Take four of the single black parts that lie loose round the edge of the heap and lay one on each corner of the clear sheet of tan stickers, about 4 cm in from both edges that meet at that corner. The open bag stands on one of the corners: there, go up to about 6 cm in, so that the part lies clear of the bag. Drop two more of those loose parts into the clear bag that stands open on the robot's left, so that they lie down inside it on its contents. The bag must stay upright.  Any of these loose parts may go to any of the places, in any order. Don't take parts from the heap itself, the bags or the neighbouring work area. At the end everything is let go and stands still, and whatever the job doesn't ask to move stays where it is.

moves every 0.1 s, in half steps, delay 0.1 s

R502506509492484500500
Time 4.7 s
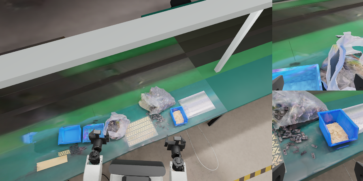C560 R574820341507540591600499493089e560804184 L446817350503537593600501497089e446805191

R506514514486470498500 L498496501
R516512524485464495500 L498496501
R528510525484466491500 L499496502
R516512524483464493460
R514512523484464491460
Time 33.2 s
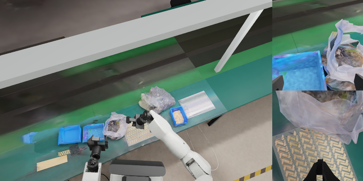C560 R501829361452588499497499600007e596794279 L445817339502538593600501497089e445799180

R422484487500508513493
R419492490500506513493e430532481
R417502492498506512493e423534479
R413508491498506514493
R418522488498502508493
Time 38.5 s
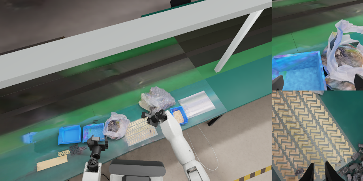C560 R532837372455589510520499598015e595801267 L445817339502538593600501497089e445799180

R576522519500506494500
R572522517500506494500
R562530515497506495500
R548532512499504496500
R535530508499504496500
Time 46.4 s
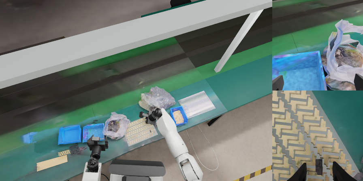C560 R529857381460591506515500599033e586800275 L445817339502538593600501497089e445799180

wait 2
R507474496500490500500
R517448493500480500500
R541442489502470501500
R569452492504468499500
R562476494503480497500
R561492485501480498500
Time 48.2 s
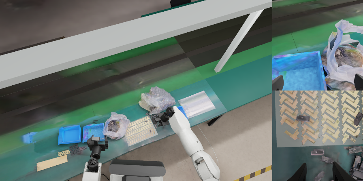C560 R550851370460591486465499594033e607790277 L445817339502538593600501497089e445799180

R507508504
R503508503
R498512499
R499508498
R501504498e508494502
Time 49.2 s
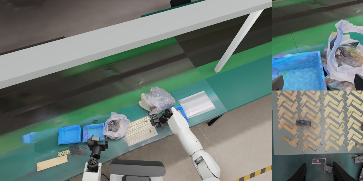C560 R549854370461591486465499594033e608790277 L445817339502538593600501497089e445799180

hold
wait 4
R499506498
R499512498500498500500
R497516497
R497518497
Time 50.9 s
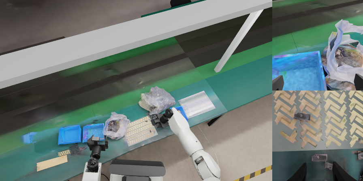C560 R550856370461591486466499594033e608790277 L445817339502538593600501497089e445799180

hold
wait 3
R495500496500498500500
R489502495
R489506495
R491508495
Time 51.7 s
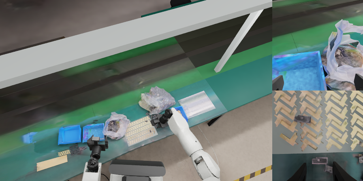C560 R549857370462591486465499593033e608790277 L445817339502538593600501497089e445799180

R493512496
R494518492
R496514493498498499484
R498510493498498499484
R499508498500500500492
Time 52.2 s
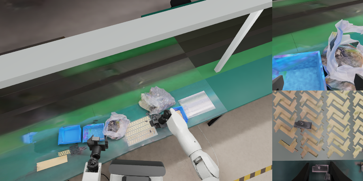C560 R548858369462591485463500593023e607790277 L445817339502538593600501497089e445799180

R497508503
R497506503
R498508501
R499494504
R498480506
R499460504502502501480
R502442501500500500480
R506460500500500500481e525482506
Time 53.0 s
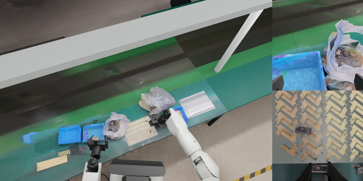C560 R545855368461591485463499593020e607790277 L445817339502538593600501497089e445799180

R511482503e519484506
R513492506
R508494500
R504496499
R504498499
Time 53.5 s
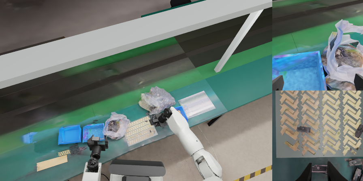C560 R546851370461591487463498593020e610788278 L445817339502538593600501497089e445799180

R504498499
hold
hold
hold
hold
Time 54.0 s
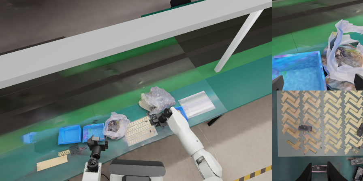C560 R547851369461591486463499593020e610788278 L445817339502538593600501497089e445799180

hold
R475492486500502500490
R448486472501506498490
R448486472
R446494465500502500490
R438494463500504500490
R429490460500504500490
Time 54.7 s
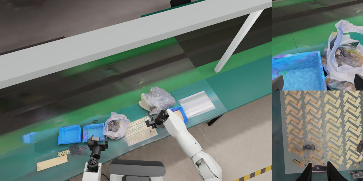C560 R539847364463592488468499595020e610789276 L445817339502538593600501497089e445799180

R447494474e494504498
R449498474499502502490e494504498
R443496473502506501490
R434490470502508499490
R451492477
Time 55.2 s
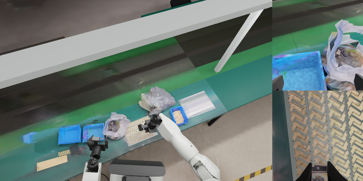C560 R526847357463592490473500596020e608792274 L445817339502538593600501497089e445799180

R447502469499500502490
R441506466502504501490
R430506462502506501490
R447504469
R446510471499500502490
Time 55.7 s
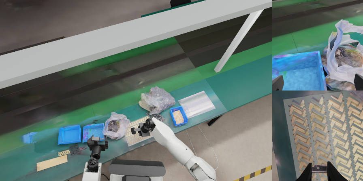C560 R513847349463593492476499597020e603795272 L445817339502538593600501497089e445799180

R449516474500504500490
R449516474
R450516471499502502490
R466508481
R480512490
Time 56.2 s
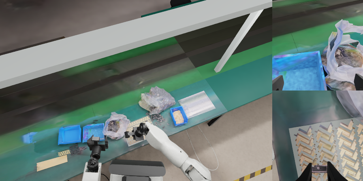C560 R503851344463593492479500598019e598799270 L445817339502538593600501497089e445799180

R487518496
R487520496
R488520492
R488516492
R487516494
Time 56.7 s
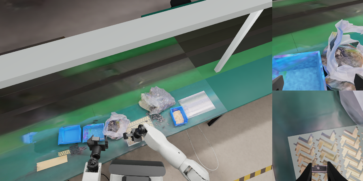C560 R501854343463593493480499598019e595800269 L445817339502538593600501497089e445799180

R489516495
R489516495
R489510495
R491506495500500500515
R492502498500500500515
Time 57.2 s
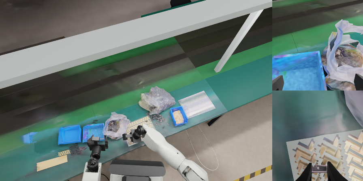C560 R499857342463593493480500598020e594801268 L445817339502538593600501497089e445799180

R494502498500498500513
R496502499
R496500499
hold
hold
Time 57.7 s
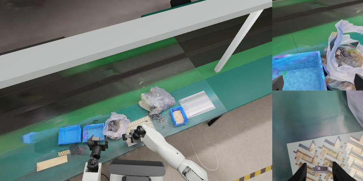C560 R499857342463593493479500598033e594801268 L445817339502538593600501497089e445799180

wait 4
R517478507
R533456514500502500500
R551452526502504501500
R570460544502508501500
R571472540502508501500
R569484535
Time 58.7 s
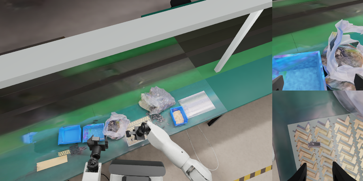C560 R507849347462592494482499598033e599798269 L445817339502538593600501497089e445799180

R566490537500504500500
R564492536498506499500
R569494542498506499500
R573494543500506500500
R571494542500506500500
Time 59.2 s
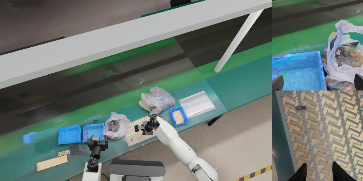C560 R522846355460592494485500599033e606795270 L445817339502538593600501497089e445799180

R570496540500506500500
R569496542500506500500
R570494540500506500500
R571496540500506500500
R571498542500506500500
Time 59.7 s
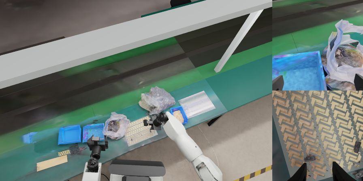C560 R537845364459591496489499599033e611791272 L445817339502538593600501497089e445799180

R569500542500506500500
R561508535500506500500
R552514530
R541518523498504499500
R534516520
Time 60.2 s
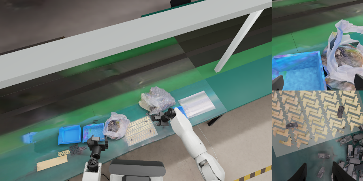C560 R551847373459591498493499600033e613789274 L445817339502538593600501497089e445799180

R519508514
R504508507
R495510503
R491512502
R489514501
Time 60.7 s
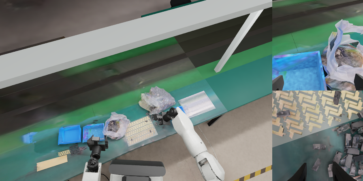C560 R554850375459591498494500600033e612788275 L445817339502538593600501497089e445799180

R492514500
R494514500
R494514500
R496510501
R498504499
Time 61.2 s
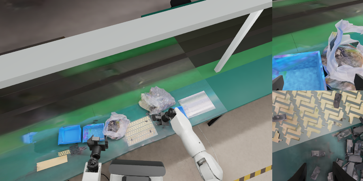C560 R552853375459591498494500600033e611789275 L445817339502538593600501497089e445799180

hold
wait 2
R500504500500502500500
R496510499
R492514498500504500500
R491518495
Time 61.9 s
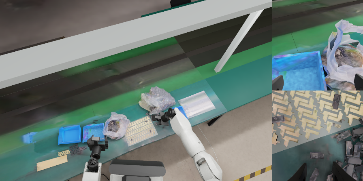C560 R552854376459591499495499600033e610790275 L445817339502538593600501497089e445799180

R492514493
R497510495
R501504498
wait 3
R497510497
R491516495
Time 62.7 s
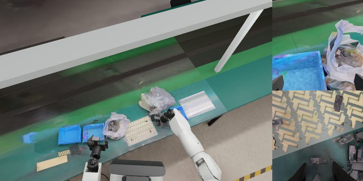C560 R550856375459591499496499600033e609790275 L445817339502538593600501497089e445799180

R490520493
R490522491
R495514494500500500485
R497510495500500500485
R497510497500500500492
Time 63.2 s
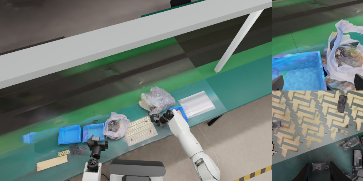C560 R549858374459591499496500600023e608791274 L445817339502538593600501497089e445799180

R498508499
R498508499
R498508499
R498496499
R498482501
R499460502502500501480
R500442500500500500480
R504458501500500500481
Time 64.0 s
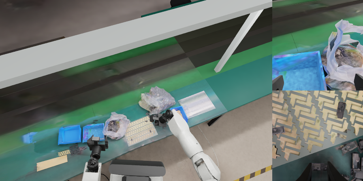C560 R548855374459591499496500600019e608791274 L445817339502538593600501497089e445799180

R509480505
R505492504
R504494501
R501492502
R501492502
R504494501
R503496503
hold
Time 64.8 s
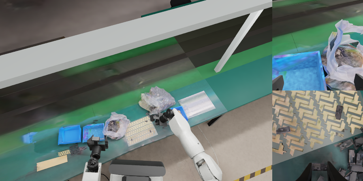C560 R548852374459591499497499600019e610790274 L445817339502538593600501497089e445799180

hold
hold
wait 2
R471490493499498502490
R444482485501498504490
R449484489
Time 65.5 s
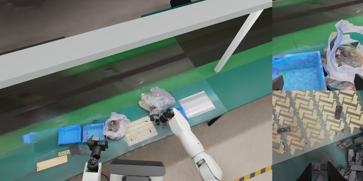C560 R547850374459591499497500600019e610790274 L445817339502538593600501497089e445799180

R438490484500498506490
R433494480500498508490
R430494477500498508490
R421494476500498508490
R420498476500498508490
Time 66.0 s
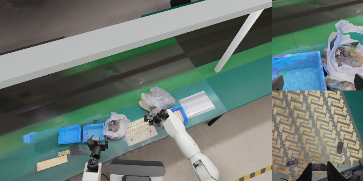C560 R533846371454589499496499600019e605793274 L445817339502538593600501497089e445799180

R423500477500498508490
R422506475498498508490
R422510475498498508490
R423510477500498508490
R427520478500498508490
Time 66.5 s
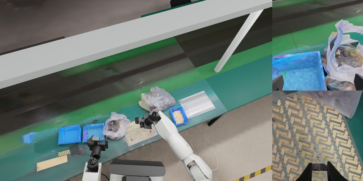C560 R515846366448586498495499600019e597797274 L445817339502538593600501497089e445799180

R435526480498500508490
R444526483498500506490
R455524484
R474516490
R483516495
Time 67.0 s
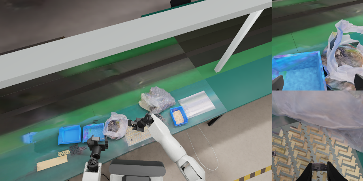C560 R501850363444583498494499600019e590800273 L445817339502538593600501497089e445799180

R485520495
R485524495
R483518493
R483518493
R485516493
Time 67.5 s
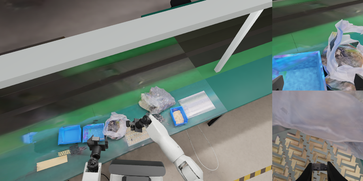C560 R498853363444583498495499600019e587801273 L445817339502538593600501497089e445799180

R487518494
R487516494
R491514495499498502514
R495508494499498502511
R497506495500500500509
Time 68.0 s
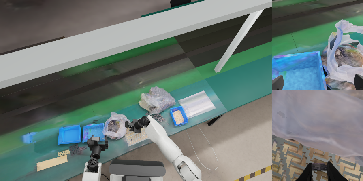C560 R496856363444583498494499600024e585802273 L445817339502538593600501497089e445799180

R497504495
R497504495
R499506496
R499504498
hold
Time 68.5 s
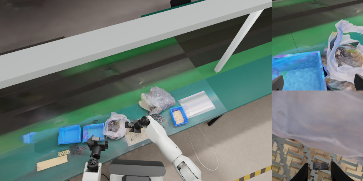C560 R496856362444583497494499600029e585802273 L445817339502538593600501497089e445799180

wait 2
R522476502500496500500
R544452505501494498500
R566452509501488496493
R585464521504486495493
R587470524504486493500
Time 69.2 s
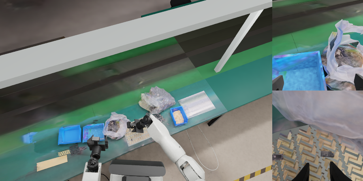C560 R502850360445583493487500599024e590800273 L445817339502538593600501497089e445799180

R558482515502492494500
R554486514501490496500
R565488513501486496500
R577490515502484494500
R564494515502490494500
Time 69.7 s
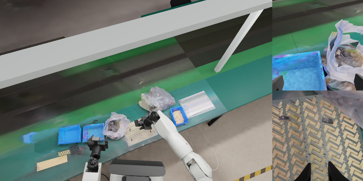C560 R517847363449585487475499597022e599795276 L445817339502538593600501497089e445799180

R566494516502490494500
R569492512501486496500
R579490515504486495500
R562494515502492494500
R565496513502490494500
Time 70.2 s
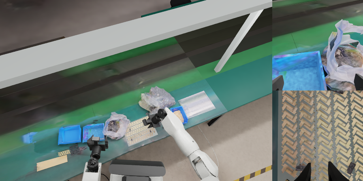C560 R533845366454587484465499594022e607790278 L445817339502538593600501497089e445799180

R571494515501486496500
R579490515504484495500e543462515
R562492515504492495500e540464514
R570490519504492495500
R574490518503488497500
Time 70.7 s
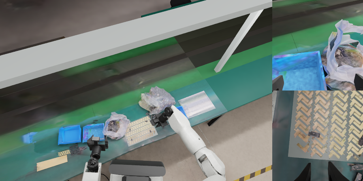C560 R547846367459589480455499589022e614784280 L445817339502538593600501497089e445799180

R581494516502484494500
R557494513501490496500
R555506512502492494500e524472511
R550516509503490497500e521472513
R550516513503490497500
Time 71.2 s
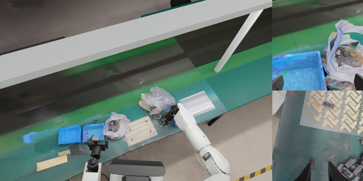C560 R560847369464590476445500583022e618779282 L445817339502538593600501497089e445799180

R549506517503494497500
R534504512
R513506504
R501512498e507490506
R497514497e507490506
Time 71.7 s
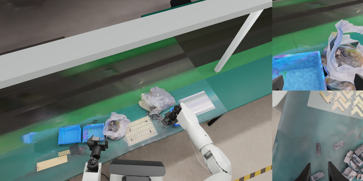C560 R567850370466591476441499581022e620777283 L445817339502538593600501497089e445799180

R501510498
R503504505
R499504504
R500510500
R502506501
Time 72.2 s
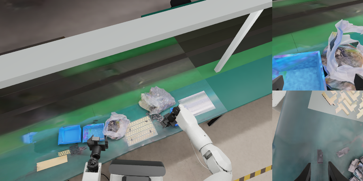C560 R566853369466591476441499581022e620777283 L445817339502538593600501497089e445799180

hold
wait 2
R496510499500498500500
R491520495
R488522492
R489522488
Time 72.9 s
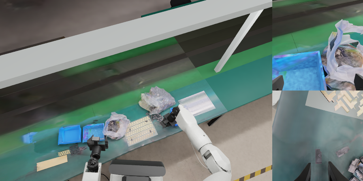C560 R565855369466591477441499581022e619777284 L445817339502538593600501497089e445799180

R493522489
R497520491
R497512495500498500486
R499508496500498500486
R496508499502500501493
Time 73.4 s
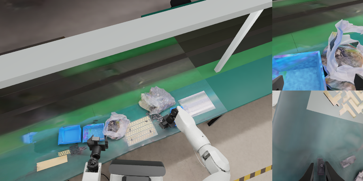C560 R564858368467591476440500580011e618778283 L445817339502538593600501497089e445799180

R497506497
R498504499
R499506498
R501492498
R500478500
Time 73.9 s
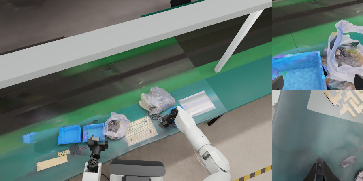C560 R564858368467591476440499580008e619778283 L445817339502538593600501497089e445799180

R502458501500500500492
R506446502500500500492
R509462505500500500493
R508480509
R505492504
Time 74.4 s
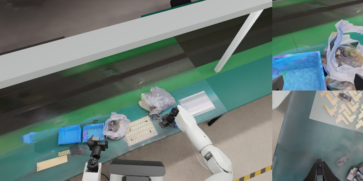C560 R563851367466591476440499580008e621777282 L445817339502538593600501497089e445799180

R504498499
R502498499
hold
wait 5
R471490498499506502493
R443478495497512503493
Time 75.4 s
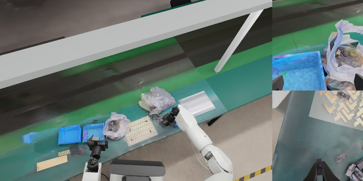C560 R563850367466591476441499581007e621776283 L445817339502538593600501497089e445799180

R445480494499508504493
R441480495499508504493
R433480493498512506493
R424478490498514508493
R419476490498512508493
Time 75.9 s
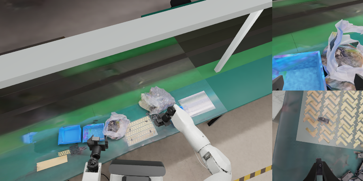C560 R551845366462590478450500587007e619778283 L445817339502538593600501497089e445799180

R422476489496512505493e485506508
R423474492498512506493e485506508
R425474492498512506493
R422470495500514506493
R423470494500512508493
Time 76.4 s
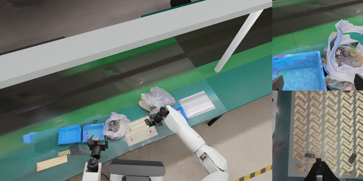C560 R534839365456588481461500592007e616780284 L445817339502538593600501497089e445799180

R422476489498512508493
R422480489498514506493
R422478489498512506493
R422476489500512508493
R421476491500514508493
